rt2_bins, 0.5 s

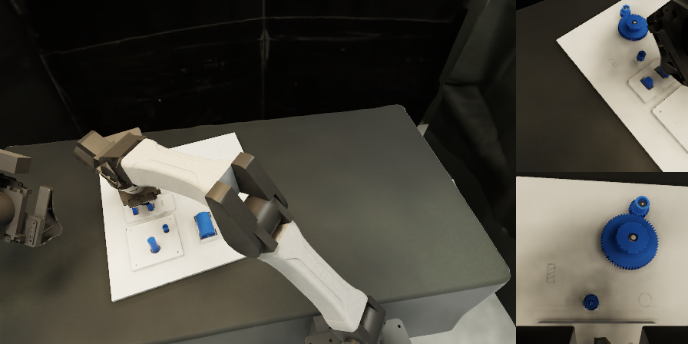R 379 136 43, 54 4 -84, 18 -98 7, 9. L 284 311 146, 59 -31 -74, -47 -88 -1, 74. Camera -123 -30 716, 63 -12 -77, -18 -98 0

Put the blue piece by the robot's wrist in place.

0 132 133 128 131 126 129 255 128 128 128 128 128 128 0
